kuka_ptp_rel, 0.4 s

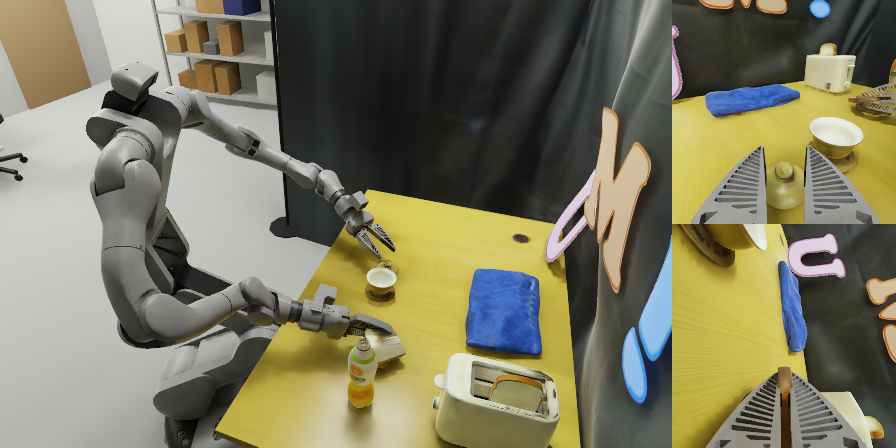R joints -53 -57 -69 -117 -2 -51 -37, 447 -219 57, 96 -1 -28, 27 -22 94, 9. L joints 54 51 39 -83 -41 -1 -30, 475 110 70, 59 -72 -36, -78 -63 -1, 54. Base. Camera 310 -1022 954, 0 83 -56, 100 0 0

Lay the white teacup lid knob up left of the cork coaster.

R: PTP_REL {A1 -0.01, A2 0.10, A3 -0.19, A4 0.17, A5 -0.36, A6 0.18, A7 0.00}
R: GRIP(10.1)
L: PTP_REL {A1 -0.16, A2 0.14, A3 0.34, A4 0.00, A5 -1.02, A6 0.07, A7 0.51}
L: GRIP(54.9)
